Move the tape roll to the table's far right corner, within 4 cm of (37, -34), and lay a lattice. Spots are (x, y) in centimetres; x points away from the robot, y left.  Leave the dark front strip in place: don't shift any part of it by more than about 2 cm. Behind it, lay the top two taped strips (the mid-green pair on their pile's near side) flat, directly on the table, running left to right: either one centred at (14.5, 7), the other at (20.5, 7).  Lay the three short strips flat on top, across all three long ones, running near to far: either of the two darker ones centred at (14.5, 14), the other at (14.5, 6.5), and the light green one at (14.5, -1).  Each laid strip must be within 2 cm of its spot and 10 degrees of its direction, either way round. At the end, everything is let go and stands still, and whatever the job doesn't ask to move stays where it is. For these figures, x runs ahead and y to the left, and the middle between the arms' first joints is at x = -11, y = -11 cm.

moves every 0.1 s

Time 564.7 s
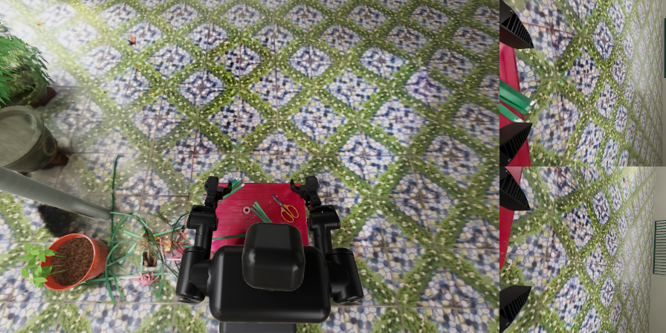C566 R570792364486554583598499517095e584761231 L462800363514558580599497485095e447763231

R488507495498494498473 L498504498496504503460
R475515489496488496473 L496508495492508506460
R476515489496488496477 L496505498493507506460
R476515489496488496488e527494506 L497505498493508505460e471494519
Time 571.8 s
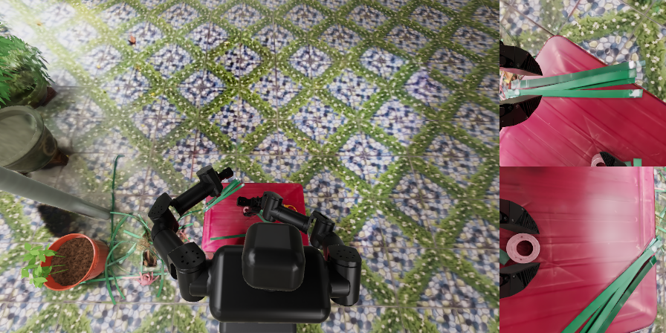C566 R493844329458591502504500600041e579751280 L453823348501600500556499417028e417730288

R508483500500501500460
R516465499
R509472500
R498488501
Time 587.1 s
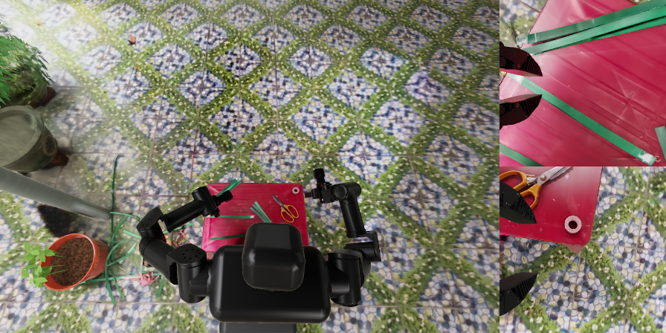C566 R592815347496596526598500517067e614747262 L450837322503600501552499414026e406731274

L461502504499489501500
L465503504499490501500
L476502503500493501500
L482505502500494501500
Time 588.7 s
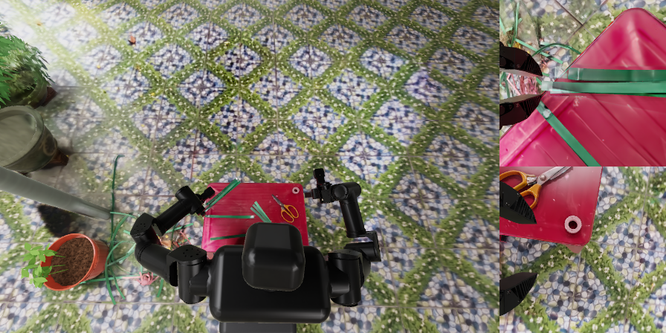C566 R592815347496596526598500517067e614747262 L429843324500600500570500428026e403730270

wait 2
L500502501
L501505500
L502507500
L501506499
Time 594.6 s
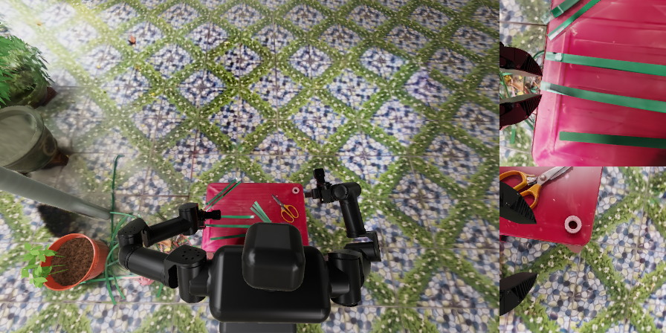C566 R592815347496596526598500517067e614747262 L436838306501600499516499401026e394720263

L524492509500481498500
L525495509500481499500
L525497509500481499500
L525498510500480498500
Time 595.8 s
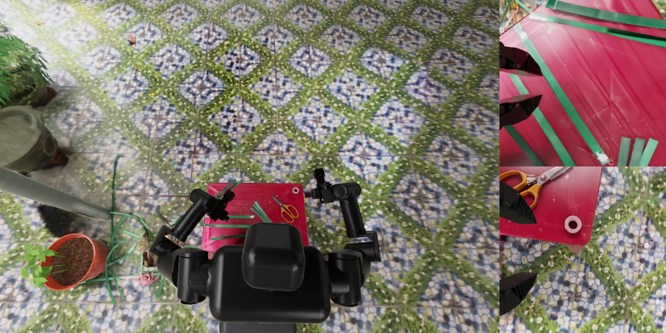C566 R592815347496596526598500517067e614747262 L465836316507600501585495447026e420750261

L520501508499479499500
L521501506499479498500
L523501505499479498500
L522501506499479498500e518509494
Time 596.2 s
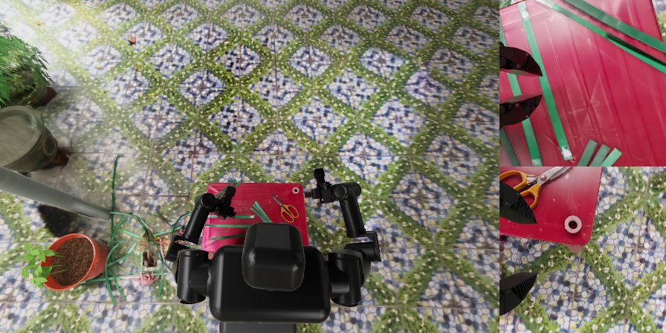C566 R592815347496596526598500517067e614747262 L474836319508600503597493475026e433757258

L524501506499480497500e509504496
L518502505499481500500
L523501505499480499500
L524501505499480498500e514506493
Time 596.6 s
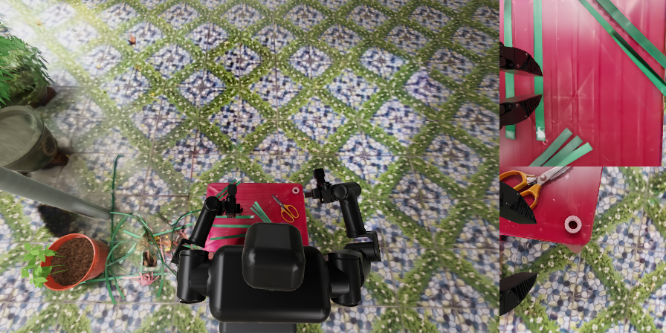C566 R592815347496596526598500517067e614747262 L483836322509600504600491504026e440760255

L523500506499480498500e510504494
L522500506499481499500
L525500506499481498500
L524501506500481498500
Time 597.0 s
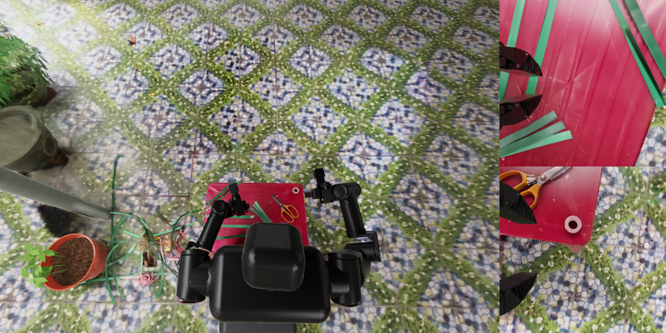C566 R592815347496596526598500517067e614747262 L492837325509599505594490532026e447762252

L522503507500480499500e512503496
L523504506500480499500e510501498
L513502503500490500500
L513503503500491499500
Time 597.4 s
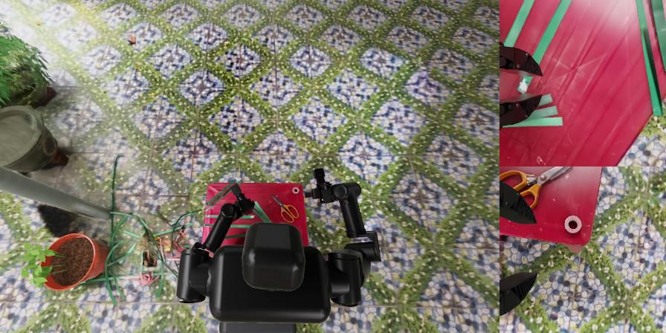C566 R592815347496596526598500517067e614747262 L499838327509599508585489552026e451763251

L511506504500488499500
L514506503499488499500e503500504
L507504502499493500500e491498508
L503503504501496500500
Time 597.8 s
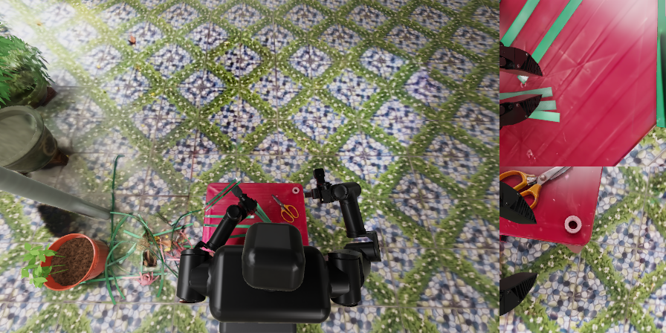C566 R592815347496596526598500517067e614747262 L503840328509599508576488563026e453763252

L504504504501495500500
L505505502500494500500
L507505501500494499500e496499507
L505505502500494500500e492498510
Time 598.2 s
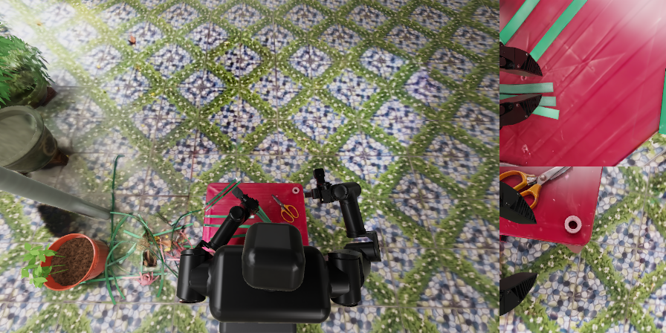C566 R592815347496596526598500517067e614747262 L506842328509599508570488570026e454763253

L502504504500495501500
L503502504500497500500
L502500502
L500499503e494499505
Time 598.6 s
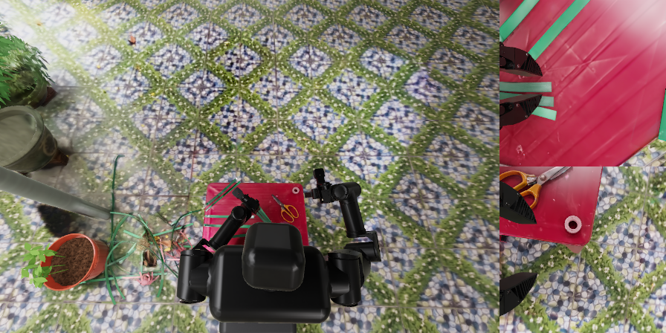C566 R592815347496596526598500517067e614747262 L507843328509599508567488573026e454763254

L500499503e494499504
L498499504
L498499503
hold
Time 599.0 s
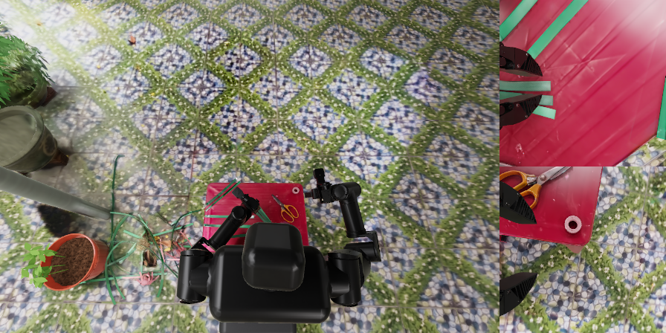C566 R592815347496596526598500517067e614747262 L506843329508599508568488573026e453762255

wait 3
L500503501
L500506501
L500507500
L501506500e491497509
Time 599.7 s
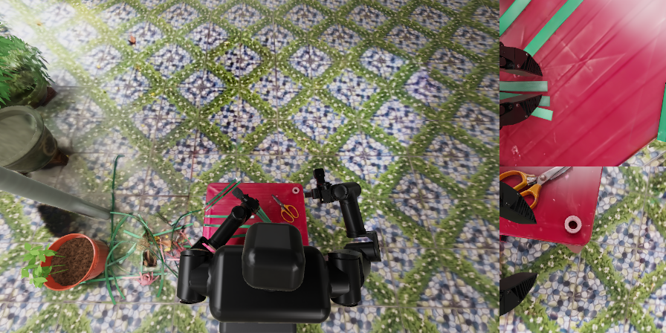C566 R592815347496596526598500517067e614747262 L507845329509599508567488573026e453762256

L502505500e489497510
L498503501
hold
hold
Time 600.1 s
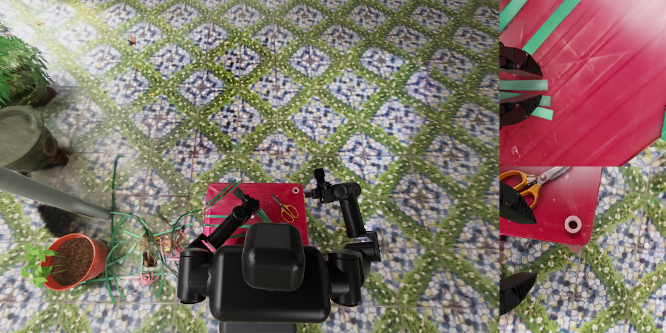C566 R592815347496596526598500517067e614747262 L507846329509599509568488573026e451761259

hold
L499500500501500500474
L499500500501500500474
L500500500500500500482
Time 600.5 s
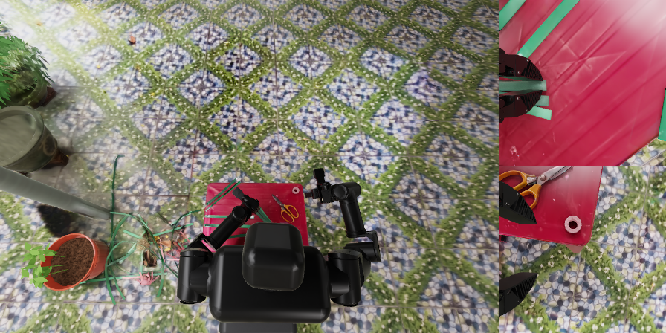C566 R592815347496596526598500517067e614747262 L506846330509599509568487573013e450761259

L500500499500500500489e496499503
L500494499500500500489e493498504
L500488500500501500489
L485472502
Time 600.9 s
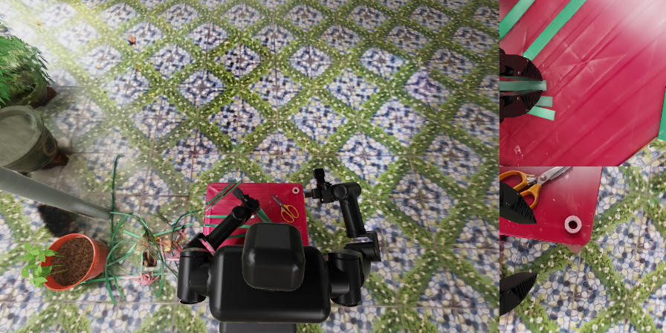C566 R592815347496596526598500517067e614747262 L505842329508599508568488572013e447761259

L468460502
L474474502
L494491501
L503499498
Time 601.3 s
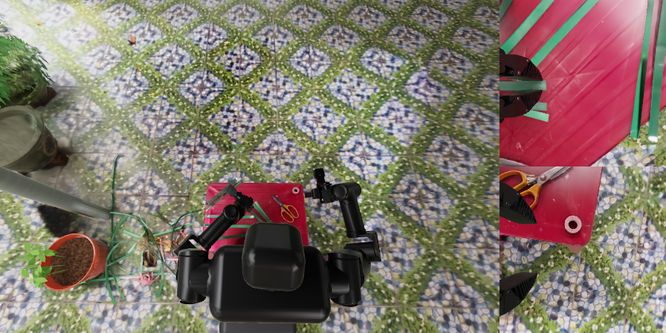C566 R592815347496596526598500517067e614747262 L497834329508599509568488572013e440760257

L502499499
L502500499
L502500499
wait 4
L486500500500507501490
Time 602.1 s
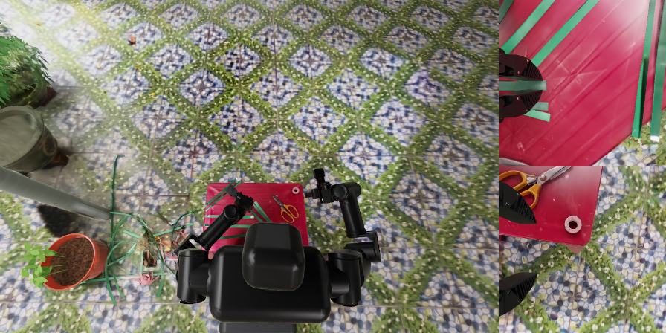C566 R592815347496596526598500517067e614747262 L498834329509599508569488571013e439759258

L471500499499515502490
L458499503500517504490
L460498505500517504490
L461498503500517503490
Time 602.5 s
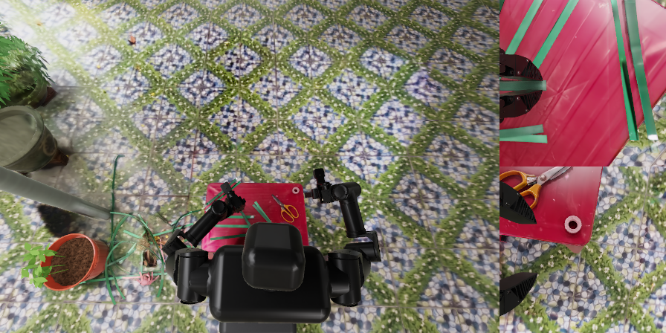C566 R592815347496596526598500517067e614747262 L484834328508600505585491552013e427754261

L460499503500518503490
L459500502499518504490
L460500503499517504490
L460499503500517503490
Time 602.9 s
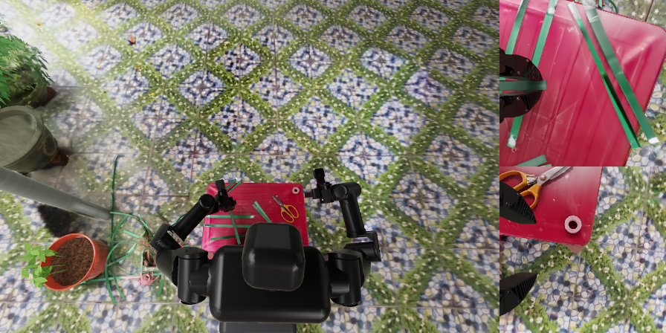C566 R592815347496596526598500517067e614747262 L470834328505600502596494528013e418747265

L459499502500518503490e479478513
L463504502499516504490
L469508503499514504490
L477508502500511503490
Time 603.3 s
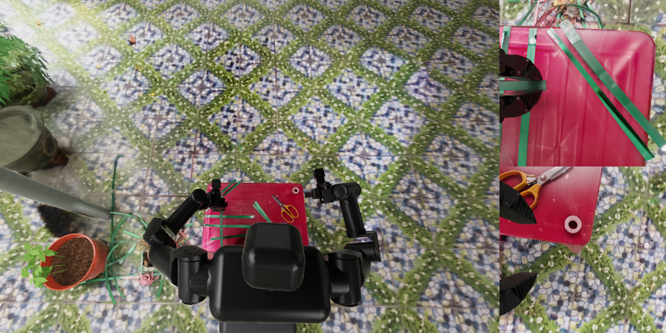C566 R592815347496596526598500517067e614747262 L458837328502600501600498506013e413741270

L484510502500506502490
L491512501500503501490
L495511500
L497509501500501501490
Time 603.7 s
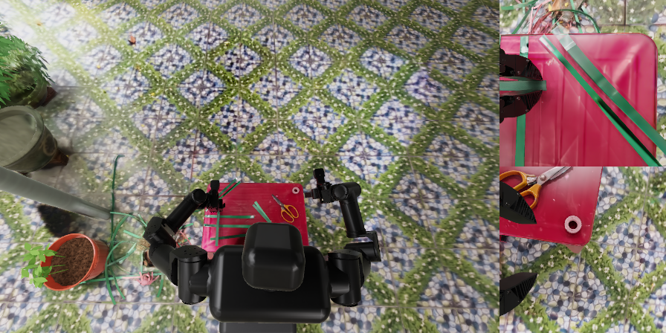C566 R592815347496596526598500517067e614747262 L454841328500600501600500502013e413741271

L498507501
L499506501
L499506501
L499507501
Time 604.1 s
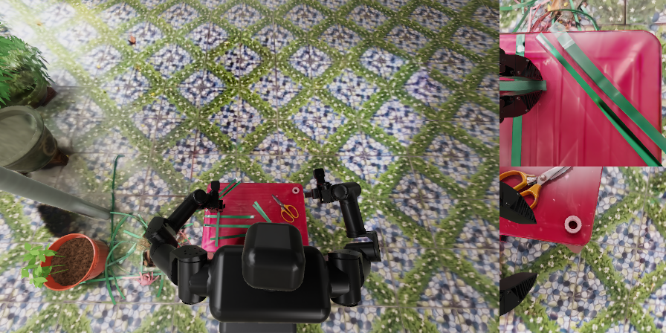C566 R592815347496596526598500517067e614747262 L454844327500600500600500501013e414741271

L499506502
L499503502
L499500502
L499499502
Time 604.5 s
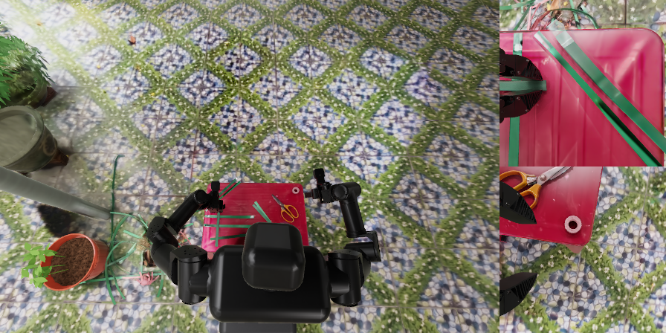C566 R592815347496596526598500517067e614747262 L454845327500600500600500501013e415742271

L499499502
hold
hold
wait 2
L500500500500501500516
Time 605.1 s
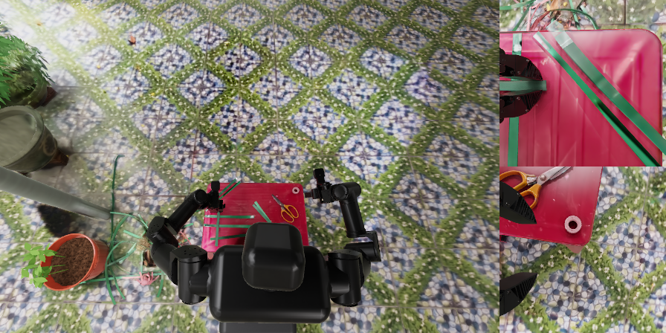C566 R592815347496596526598500517067e614747262 L454845328500600501600500501013e415742271

L500499500500501500516
L512484501500495499513
L523470502500490498506
L533478503501488497500
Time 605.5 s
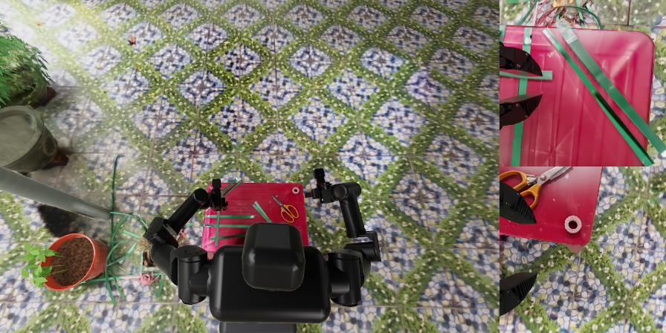C566 R592815347496596526598500517067e614747262 L459838329501600501599499511026e415742270

L535492502501488498500
L538499500500489498500
L538499501500489498500
L538500502500488498500
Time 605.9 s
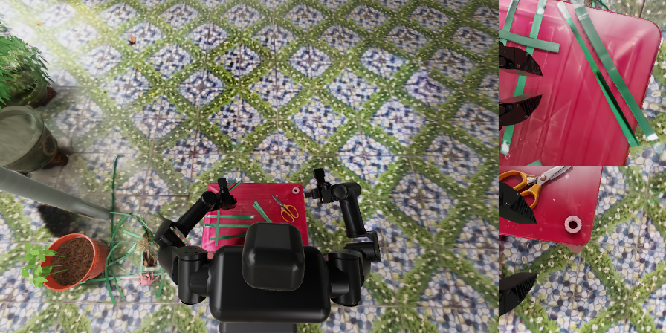C566 R592815347496596526598500517067e614747262 L473836331502600502596498528027e422748269

L537500501500489497500
L536500501501489498500
L536500502501488498500
L538500501500489497500
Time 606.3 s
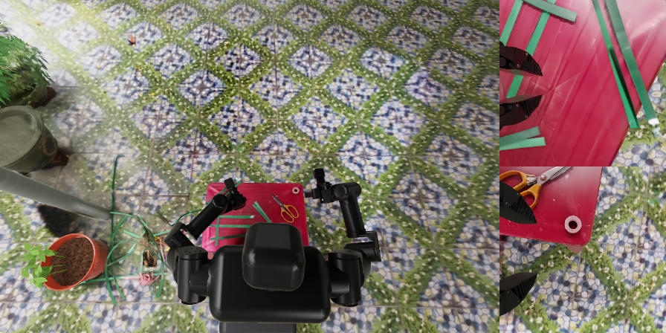C566 R592815347496596526598500517067e614747262 L487836332504600503590495544027e431753268

L536502502500488498500
L534504502500488499500
L533505500500489498500
L520504500500494499500
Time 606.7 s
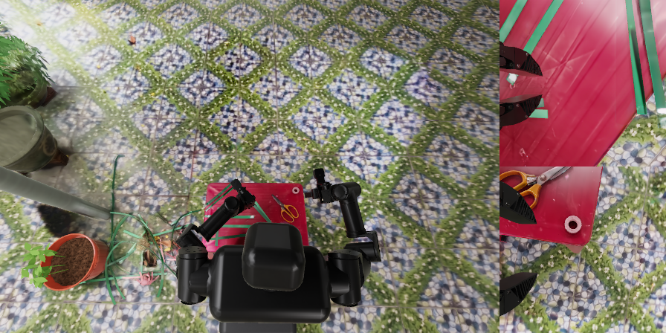C566 R592815347496596526598500517067e614747262 L500837333506600505582493557027e441757267

L515507499500495499500e508500504
L514509500500494499500e508499506
L514508500500495500500
L512506501500496500500
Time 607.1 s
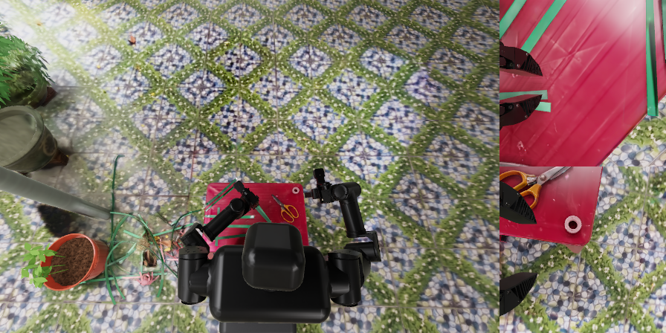C566 R592815347496596526598500517067e614747262 L505840333506600505577492564027e445757268

L510505501501497499500
L508504501501498499500
L507504500500498500500e502497507
L508505499500498500500e502497509
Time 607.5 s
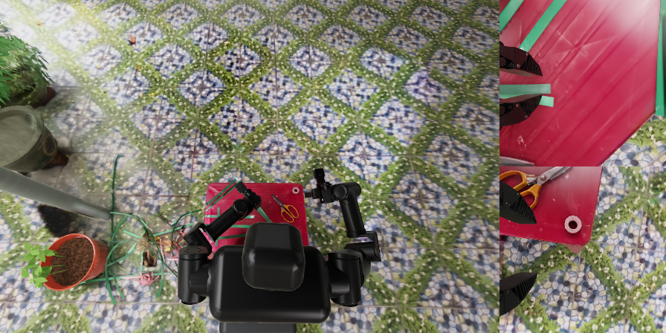C566 R592815347496596526598500517067e614747262 L509842333507600506574491567027e448757269

L506503502501498500500
L504503501
L504502500
hold
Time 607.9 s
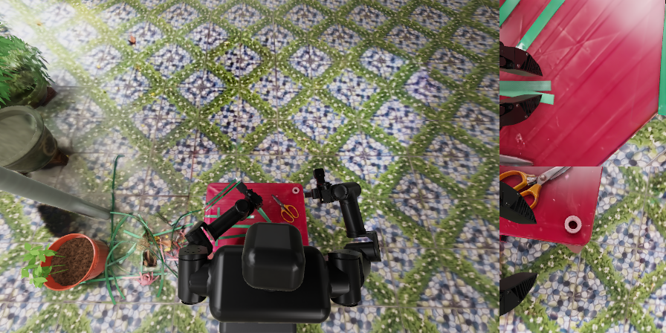C566 R592815347496596526598500517067e614747262 L510843334507600506573491568027e449757270

hold
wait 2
L501502501
L501505501
L501507500
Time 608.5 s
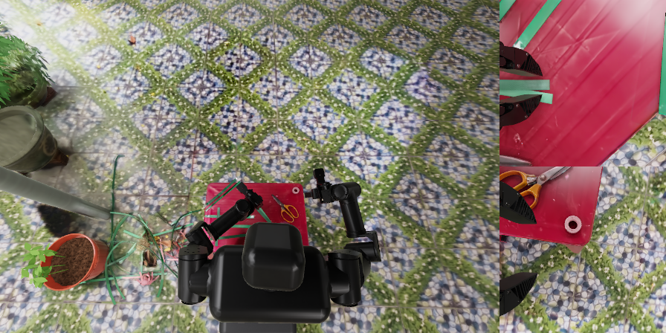C566 R592815347496596526598500517067e614747262 L510844334507600506573491568027e449757271

L500507499
L500505499500499500500
L500503500e498497507
Le497497507
